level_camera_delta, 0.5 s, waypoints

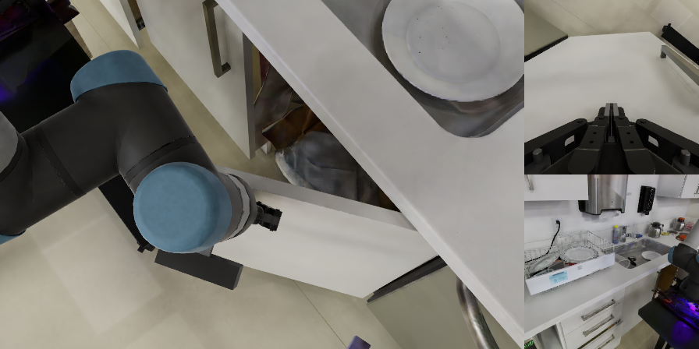R -28 735 189, 14 96 26, -94 5 33, 1. Camera 662, 0 95 30, 100 0 0

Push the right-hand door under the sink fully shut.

R517513538514507495499
